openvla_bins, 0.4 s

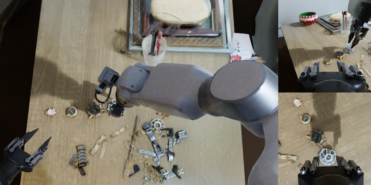R -71 42 1169, -23 20 95, 44 -85 28, 45. L -275 122 1062, 44 -55 71, 86 49 -16, 45. Camera 1163, 0 -32 -95

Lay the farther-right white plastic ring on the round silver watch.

128 130 134 128 128 127 115 128 128 128 128 128 128 129
